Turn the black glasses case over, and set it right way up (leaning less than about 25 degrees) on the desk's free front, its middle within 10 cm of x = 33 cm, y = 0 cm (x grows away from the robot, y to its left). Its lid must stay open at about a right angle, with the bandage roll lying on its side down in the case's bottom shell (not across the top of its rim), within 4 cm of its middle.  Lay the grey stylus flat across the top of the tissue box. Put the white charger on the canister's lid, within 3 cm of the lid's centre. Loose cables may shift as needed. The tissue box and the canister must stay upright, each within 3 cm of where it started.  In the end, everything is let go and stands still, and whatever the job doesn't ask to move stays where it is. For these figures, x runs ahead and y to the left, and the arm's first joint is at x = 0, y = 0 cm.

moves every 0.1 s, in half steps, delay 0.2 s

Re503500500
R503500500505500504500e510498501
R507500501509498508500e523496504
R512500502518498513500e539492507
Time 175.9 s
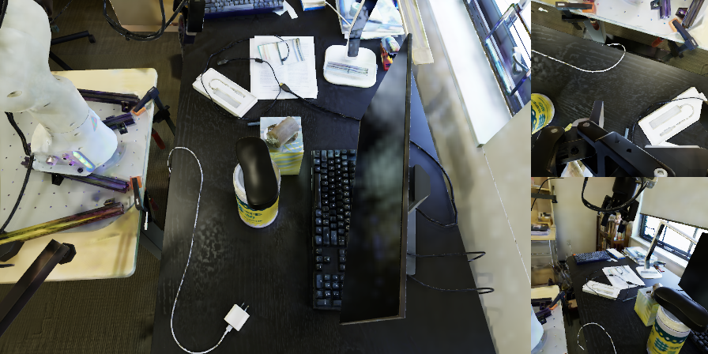C563 R454622398470595493470498595088e359537378

R518496500526496519500e556490508
R525492498535496524500e575488511
R535490496542496528500e592490510
R545488494549496529500e607492507
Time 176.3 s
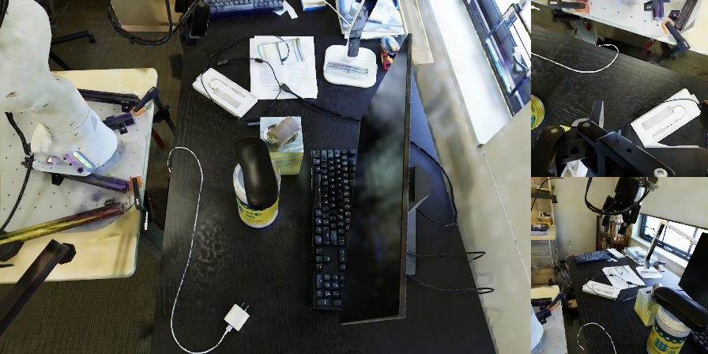C563 R455623399466594499469490594088e363537379

R555488491556494527500e621496503
R567488486561494523500e630502498
R576486478568494519500e641510492
R588486467573496513500e649518482
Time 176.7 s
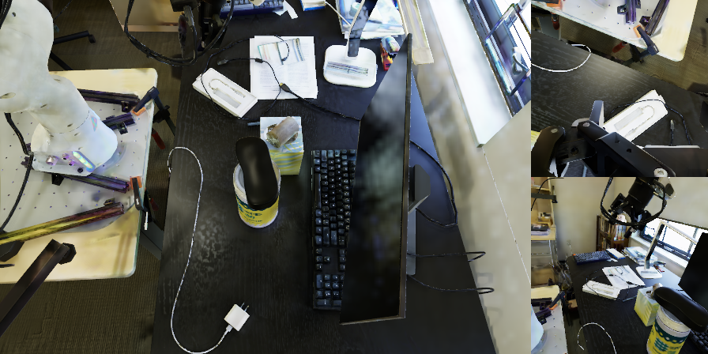C563 R460622398455587519470465589088e375536379

R599488455579498506500e654528474
R607490442581498498500e656540462
R612494427582500491500e656552452
R616500413582502481500e654564442
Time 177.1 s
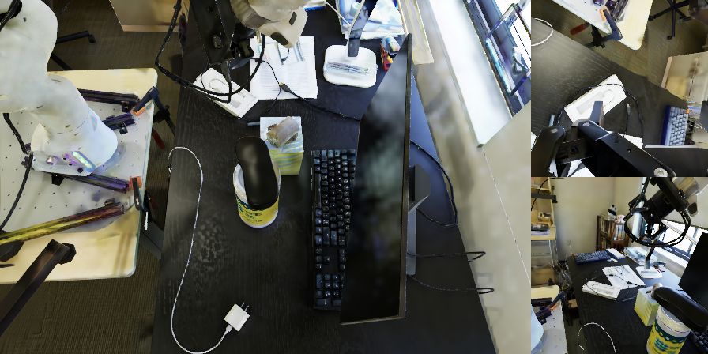C563 R471621393450572548472434570088e393538377

R617504397580504471500e648578431
R612512380576506463500e640588422
R604518368573506454500e629600413
R595526358568508448500e616610407
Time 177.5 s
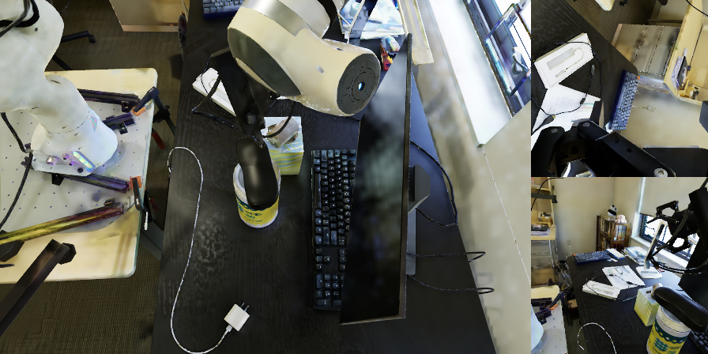C563 R486622380459552575466415540088e413545369

R582532352563508441500e603620401
R567540347557510436500e588626399
R553546345550510432500e574632398
R536550350544510430500e559636400
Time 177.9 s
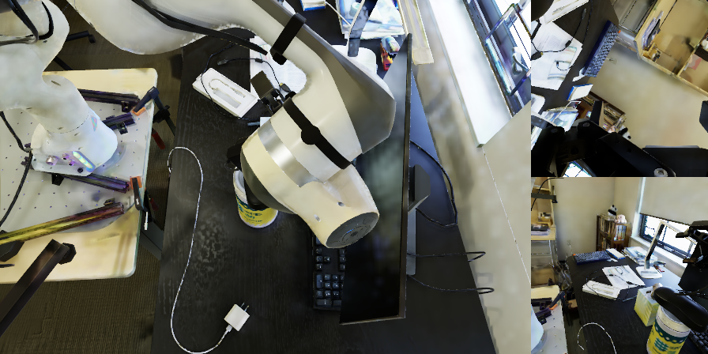C563 R499626360477532592445418515088e428559356

R523554356537508429500e545638401
R508558365534506429500e531640405
R496558375528506430500e518638411
R485558388524504431500e508634417
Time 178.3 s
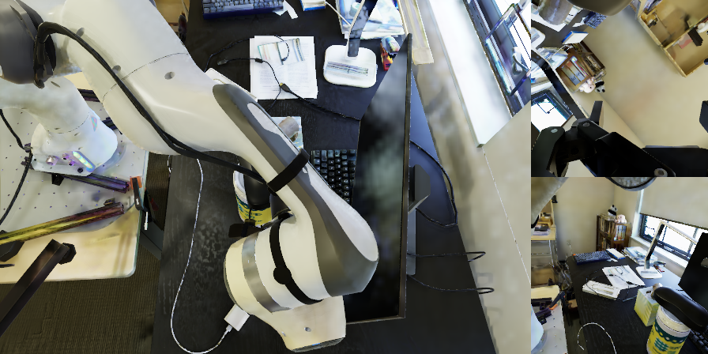C563 R504634338494516599421438505088e436575343

R476558401520504436500e498628425
R470554414518502439500e492620433
R467550427515502445500e487610441
R465544439513500448500e483600449
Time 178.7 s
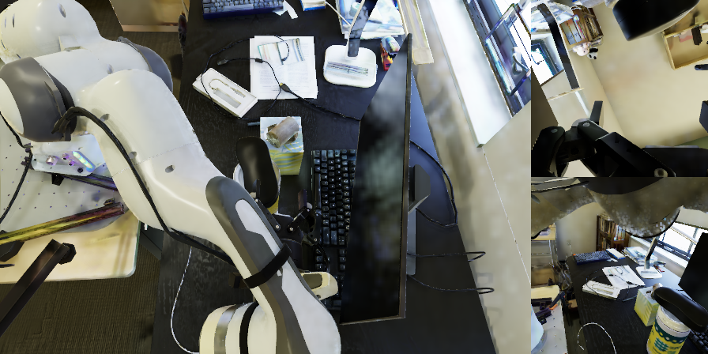C563 R502643321503503600406466504088e437592331

R465538452510500454500e481588458
R469530463508498462500e482574466
R474520472506498468500e485558474
R482510482504496477500e487542481
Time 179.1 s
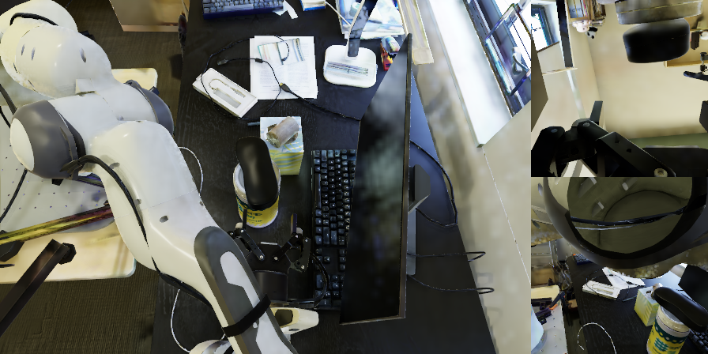C563 R497651312507495600401488506088e435605324

R489502488501496483500e492528488
R492496494501496490500
R494492495501496493500
R494492495501498493500
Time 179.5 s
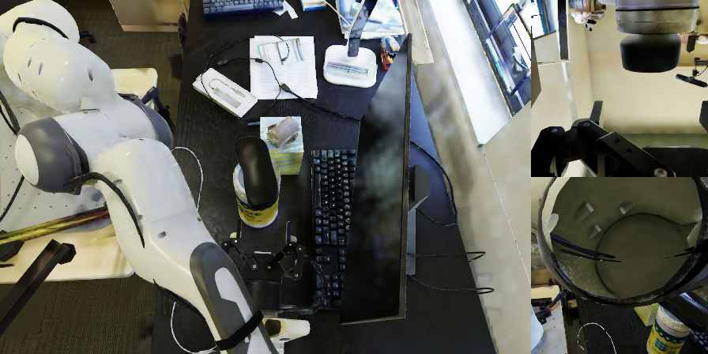C563 R495654310507493600400496506088e433610322

R492492494501498493500
R494496495
R495498496
hold
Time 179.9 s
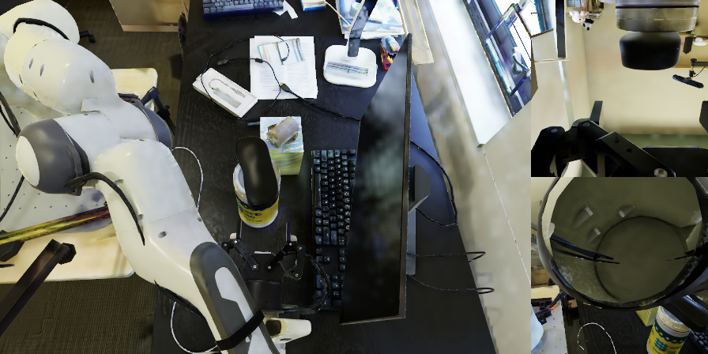C563 R495653310505493600400499505088e433611322

hold
hold
hold
hold
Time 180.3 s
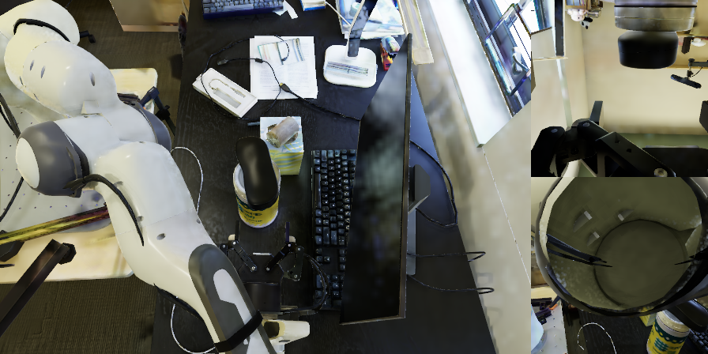C563 R494653309505492600400500505088e433612321

hold
R499508523516500500500
R498518546533498499500
R501524567540498500500
R503528576541498501500
R505522575536500501500
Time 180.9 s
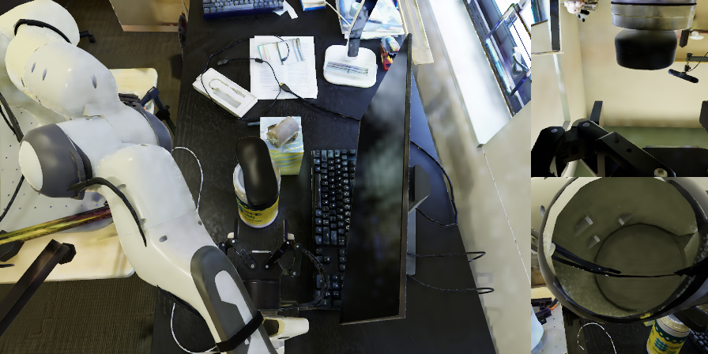C563 R494654312503486599400501503088e434613322

R505506565523502501500
R506494555514504502500
R505484544507504501500
R504480538503504503500
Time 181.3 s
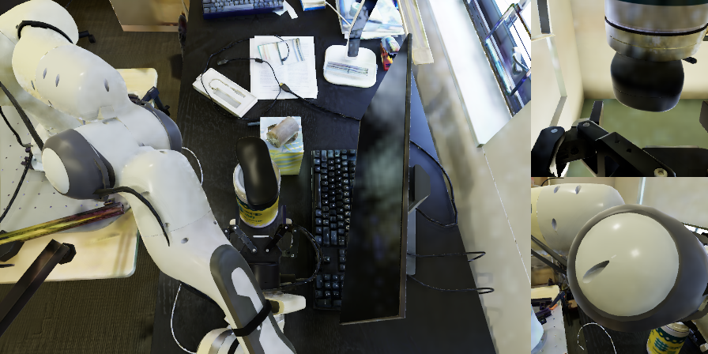C563 R493659321501471596400501501088e437618325

R503480534
R498482533
R498484533
R499486536500504506500
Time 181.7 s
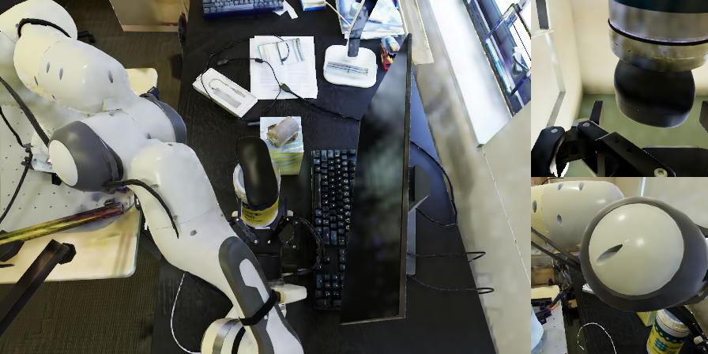C563 R494659325500469595400502501088e439616328

R500488531500504506500
R498490527
R497492521
R499492517
